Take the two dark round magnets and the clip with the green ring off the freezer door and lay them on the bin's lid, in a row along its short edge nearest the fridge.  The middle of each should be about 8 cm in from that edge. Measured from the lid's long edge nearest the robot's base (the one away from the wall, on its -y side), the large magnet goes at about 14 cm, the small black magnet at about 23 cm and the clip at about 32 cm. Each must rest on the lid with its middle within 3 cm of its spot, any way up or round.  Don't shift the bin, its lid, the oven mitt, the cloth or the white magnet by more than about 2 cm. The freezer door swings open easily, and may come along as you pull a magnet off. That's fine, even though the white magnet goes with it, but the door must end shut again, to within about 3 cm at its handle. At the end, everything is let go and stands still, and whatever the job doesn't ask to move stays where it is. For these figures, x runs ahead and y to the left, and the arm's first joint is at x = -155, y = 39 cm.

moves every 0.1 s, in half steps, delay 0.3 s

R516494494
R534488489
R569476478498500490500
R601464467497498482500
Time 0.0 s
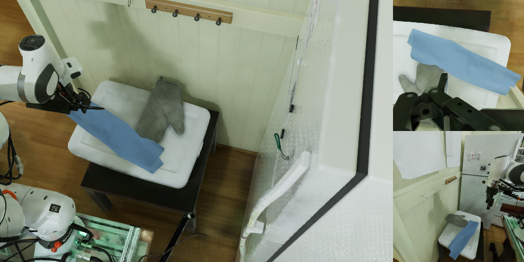C563 R392790412504600499402504521087e372689299

R631450454491498470500
R648440446489498460500
R658432445487500452500
R662430443486500450500
R662430443486500448500
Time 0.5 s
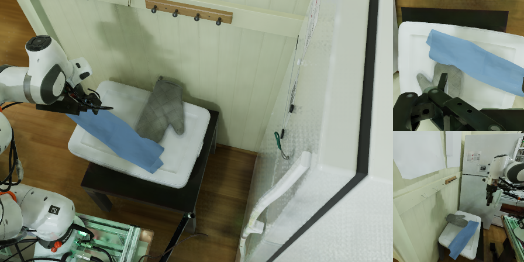C563 R405788408513599497403513522087e371690298

R660430445486500446500
R660432445484500445500
R658432447486502444500
R658434449488502444500
R657436453490502444500
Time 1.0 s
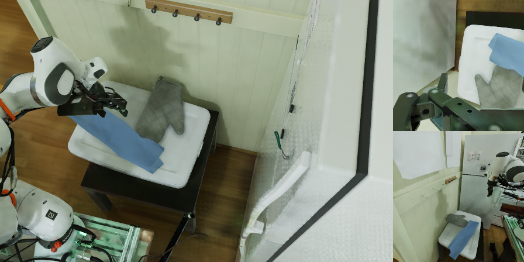C563 R435777398543590489412544520087e365691297

R657442453490500446500
R657448455490500446500
R655452457490500446500
R655454459490500448500
R655454459490500448500
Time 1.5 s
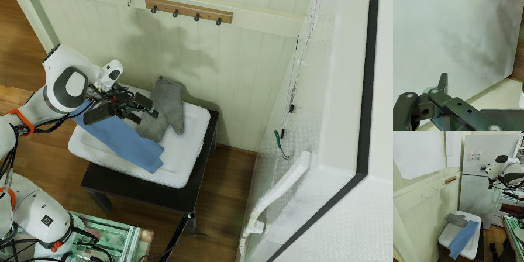C563 R465765388571568481433573515087e360691300

R657454461490500448500
R661452465490498448500
R667452469490498450500
R671454473491498452500
R677456471491498454500
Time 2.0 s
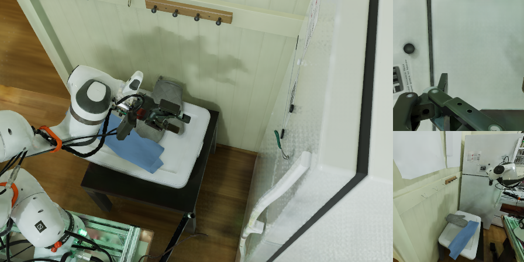C563 R493756377589538476463593508087e362689310

R673460471493500460500
R669464473495500468500
R649470478499500478500
R633472484498500486500
R602476491500500490500
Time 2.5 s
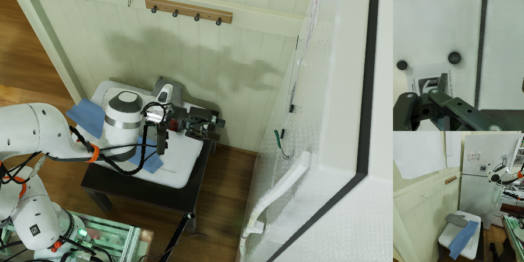C563 R521748369597508476492600501087e375686322

R580482496
R552488502
R534492503
R522492505
R516492504
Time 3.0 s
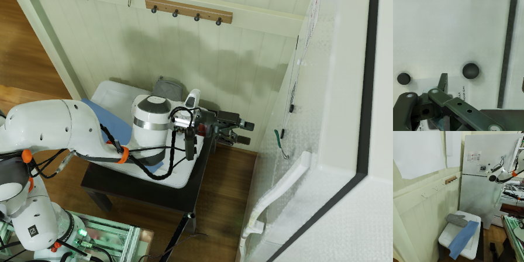C563 R540745365597500474500600500087e389687328

R516492504
R514496502
R510498500
R506500500
hold
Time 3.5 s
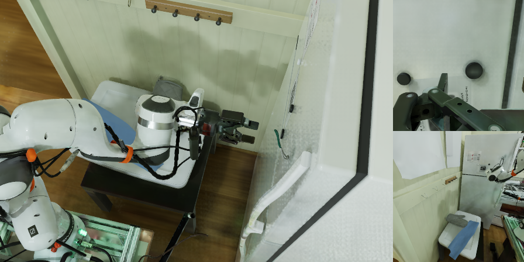C563 R542744365597500475500600500087e391687329

hold
hold
hold
R512498502500500500460
R528496505500500500460
R548496505500500500462
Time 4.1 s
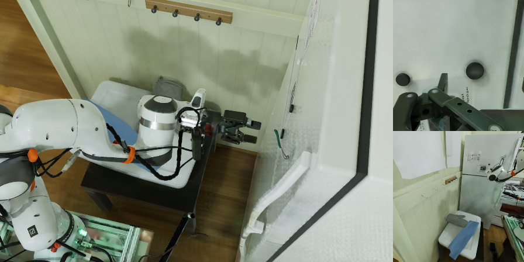C563 R543744365597500475500600500087e392687329

R566498504500500502472
R564500500498500502481
R558502498498500502491
R546502499
R534500499
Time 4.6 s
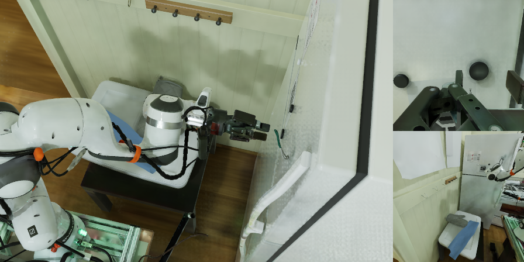C563 R549743366597500476500600501051e395688330

R522498501
R512498502
R506498502
hold
hold
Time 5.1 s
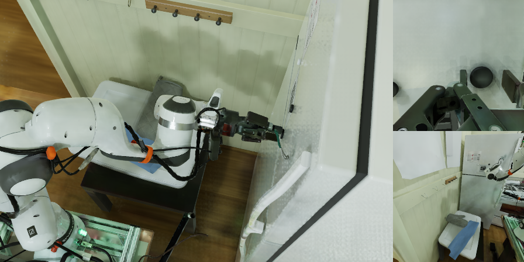C563 R556743365597500476500600501047e401690332

hold
R502498500498500500460
R504498500498500500460
R504500500498500500460
R504500500498500500466
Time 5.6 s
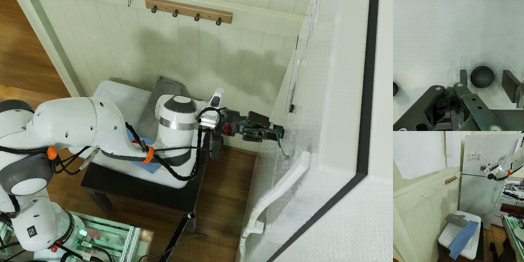C563 R556743365597500476500600501045e401690333

R502500500498500500472
R502500500498500500472
R502500500500500508472
R500500500502500514490
R498500500505502522490
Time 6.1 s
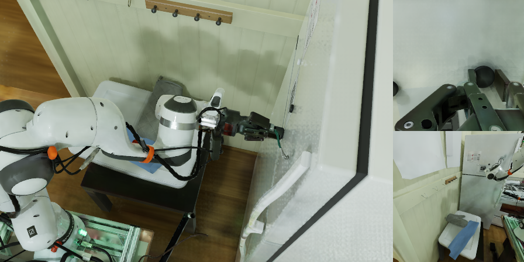C563 R556743365597500476500600501028e401690332

R498498500507502528490
R496498500507502530490
R496498500507502530490
R496498500507502530490
R494498500507502530490
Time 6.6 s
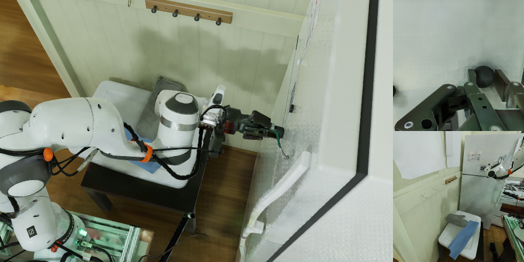C563 R556743365597510476490599503028e400689332

R488500502507500530490
R482502503507500528490
R452518513509502528490
R419532520511502528490
R387558533519506531490
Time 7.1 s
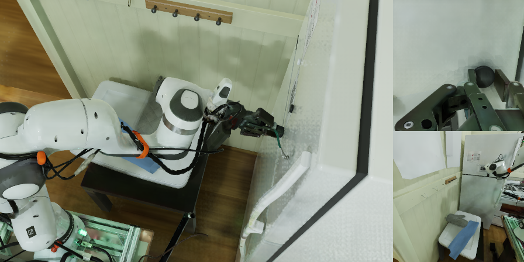C563 R556743366593529477472596507028e399689330

R359580542527512533490
R347600545537518533490
R345610541541526531490
R351618536543532531490
R357624534545538531490
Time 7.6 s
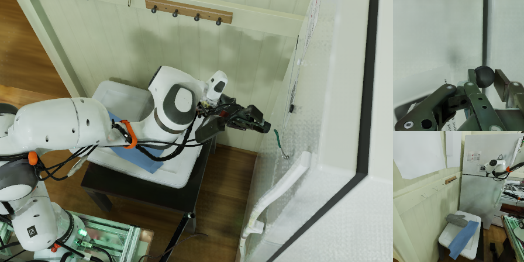C563 R545749373587546481457588519028e394688329

R365628532545542531490
R369630532543544531490
R375634532541546531490
R381638532539546533490
R387644533537548535490
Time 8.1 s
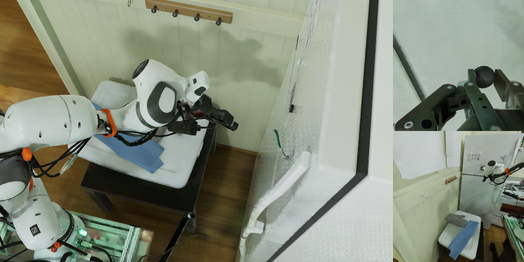C563 R524770385573566485448569550028e390687329

R393648535535550535490
R397650537533550535490
R401654539533550535490
R405656539531550537490
R409658537529552537490
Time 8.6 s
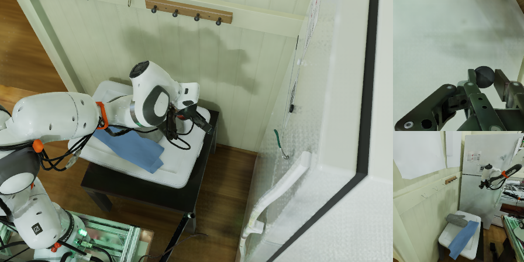C563 R507793393556582488454543578028e392688332

R413660535527554537490
R415660535525554537490
R417662536521554539490
R421662534519556539490
R427664536515556538490
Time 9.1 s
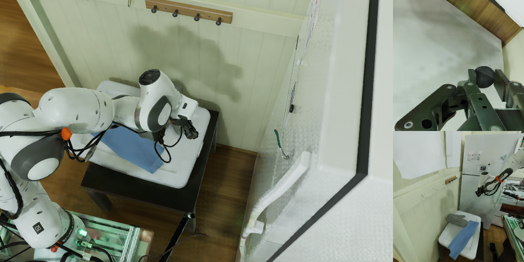C563 R494819401535593493473517595028e402692340

R433666536513556536490
R439670534511556534490
R441676532509558530490
R447682528505552524490
R449686526501544520490
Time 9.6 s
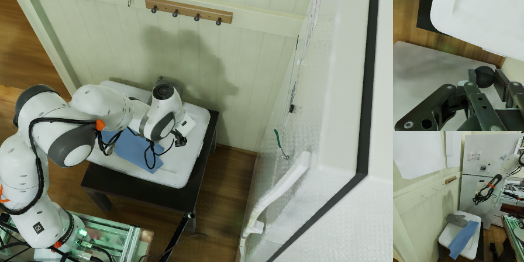C563 R483847408514599498503501600028e416702352

R453682525500530514490
R459674521498520510490
R468650515496512508490
R476628507496510506490
R482596503496508506490
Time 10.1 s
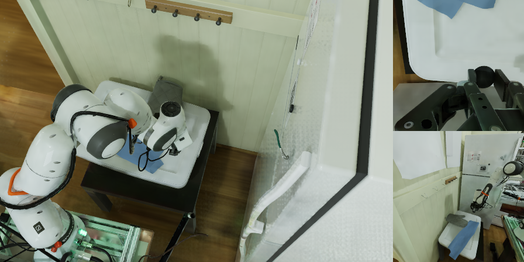C563 R477878412503600502528498596028e430720364

R484572500496508504490
R484550498496506504490
R482538495494506504490
R480524495494506504490
R480516495494506506490
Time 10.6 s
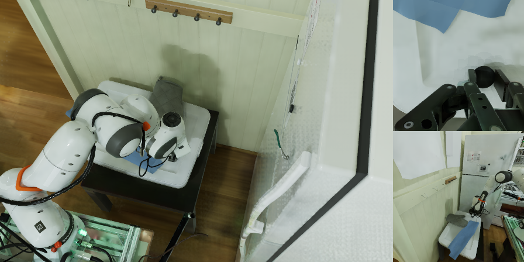C563 R475898414502600502530497595028e436736371

R478510493494506506490
R476506491494506506490
R474506489494506506490
R474506489494506506490
R474506489494504506514
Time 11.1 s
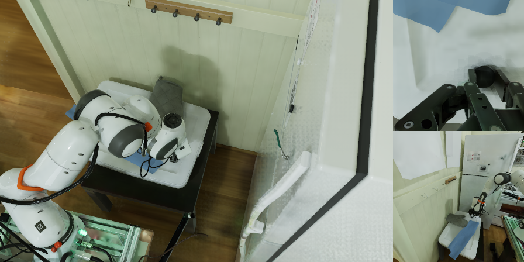C563 R476901415503600502530497595028e436740372

R480502489494504504512
R486498490496502504512
R494496492498500502505
R498494492
R500494494
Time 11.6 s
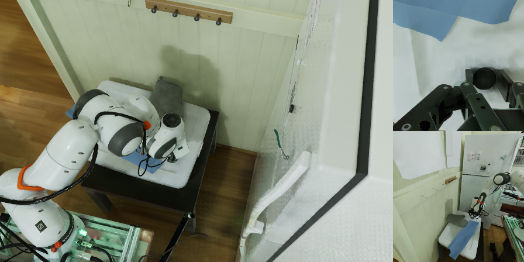C563 R473902415501600500532500595037e435740373

R498494496
R498494496
R498494496
R500494498
R500496500
R500496502
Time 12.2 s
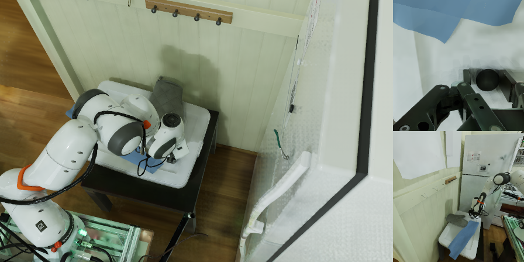C563 R473902414500600499532501595039e435740374

hold
hold
hold
hold
hold
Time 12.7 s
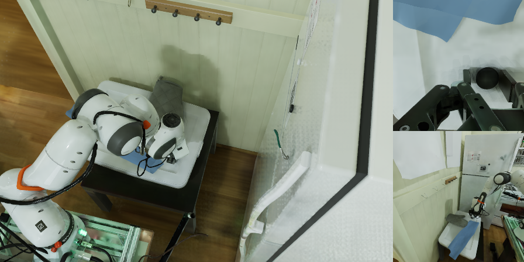C563 R473901413500600499533501595039e435739373

hold
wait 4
R502484500
R502468500
R504432496
R506400492
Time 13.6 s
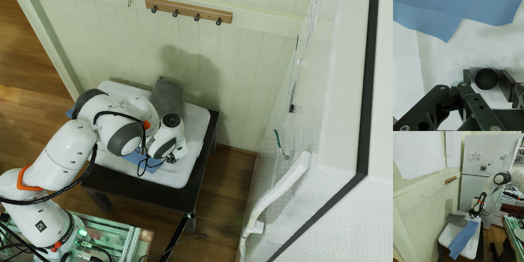C563 R473901414500600500532500595039e435738373

R512364484500494500500
R517338476500488500500
R521324469500476500500
R523320463498468500500
R525322457498460498500
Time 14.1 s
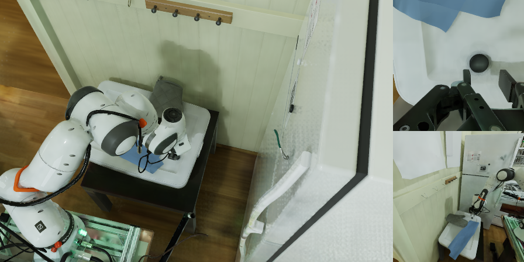C563 R475889414500600500530500595039e433729369

R529328457496456496500
R531334455492456490500
R535340457489456482500
R535346459483456473500
R537352461477458465500
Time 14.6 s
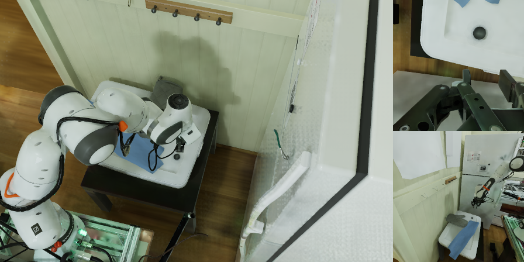C563 R483857408501600499509500600039e424708355

R539356459473460461500
R539358461471462459500
R541358465471464457500
R543358467471466457500
R545358467469468459500
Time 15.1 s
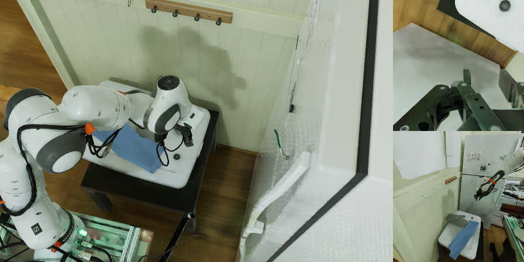C563 R491830401520597489481515597039e409696345

R545360469467468459500
R547360471467468459500
R547362473467468461500
R549362473465468461500
R549364473463468463500
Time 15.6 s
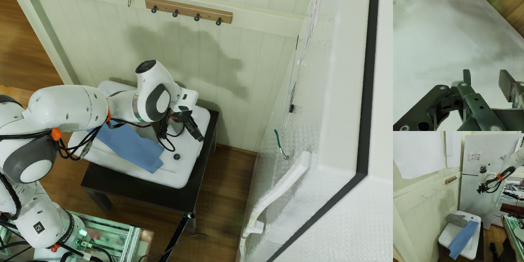C563 R501803393548584477466542584039e397689337

R551364476461468465500
R551366478459468465500
R551366478457468465500
R553366478457470465500
R555368478457472467500
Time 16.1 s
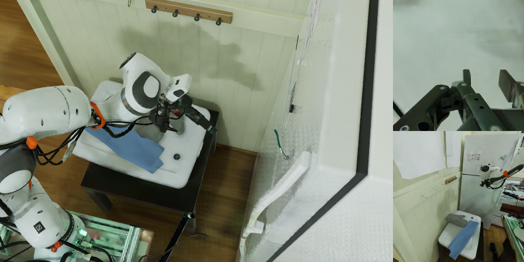C563 R511777386572562470465570562039e388687330

R557370478455474467500
R561370478453476467500
R563370482453476467500
R571370484455480467500
R579366484457482469500
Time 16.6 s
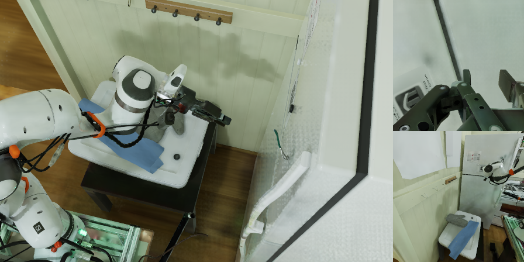C563 R521752379589533469477592532039e383686325

R588370487469486475500
R598374487479488479500
R604398495488490488500
R610424501494490496500
R606462511498490500500
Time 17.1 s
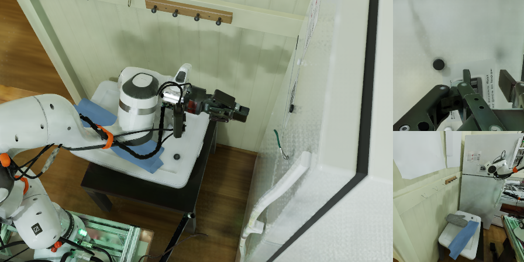C563 R533726371596505471496600504039e381686323

R600486517500492502500
R589504523500492504500
R579510526500492504500
R571510528500490504500
R563508526500490504500
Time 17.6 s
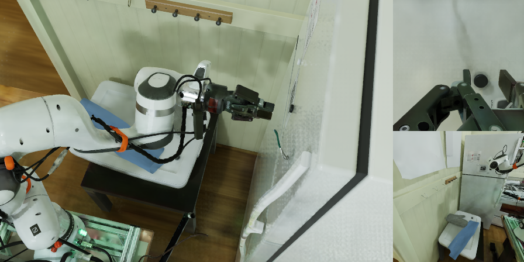C563 R546713365596498472502600500039e386686325

R551506526502490502500
R539506527502490502500
R529508529502490502500
R525508531502490502500
R523508531502490502500
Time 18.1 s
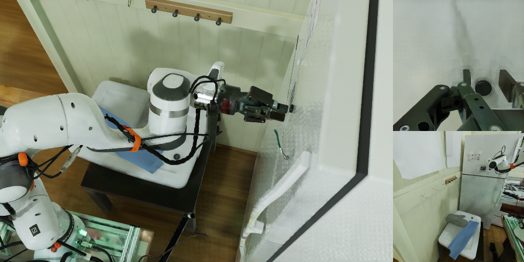C563 R554713365596499472501600499039e392687328

R523508529502490502500
R521508525502492502500
R515506518
R510504512
R502502508
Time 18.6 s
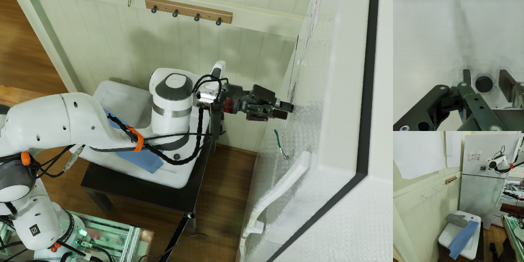C563 R556713366597499474500600499039e394688328

hold
R496498498
R496498496
R496498496
R494498498
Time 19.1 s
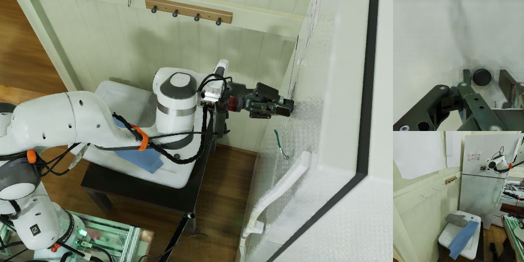C563 R558714369597500476500600500039e396688330

R494498498
R494498498
R494498498
R494500498
R496500498
R496502498
R496504498
R496504498
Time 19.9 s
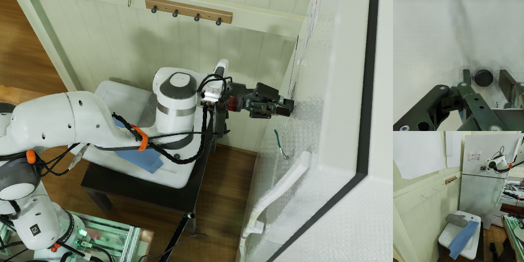C563 R558713369597500476500600500039e396688330

R500504500500502502460
R502502502500502500460
R504502502500502500464
R504502502500502500473
R504502502500502500478
R504502502500502500478
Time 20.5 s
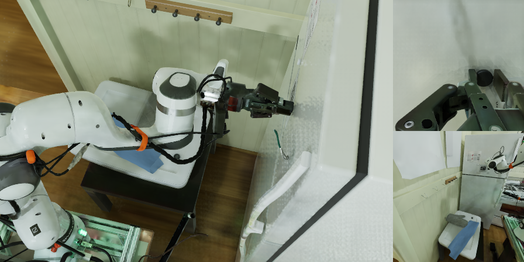C563 R558714369597500476500600500024e396688329

R502502502502502508478
R502502502504502514490
R500500502505502522490
R500496504505500528490
R500494502505498530490
R502494502507498530490
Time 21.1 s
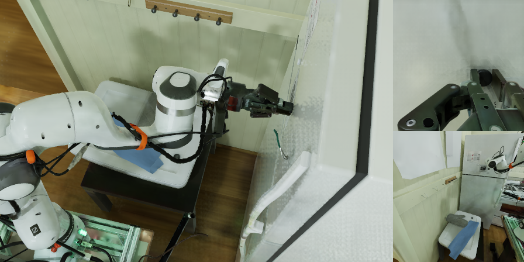C563 R557714369597503475497600502021e396688329

R504494502507498530490
R504494502505498530490
R500494502505498528490
R496496504505498528490
R470510515505498526490
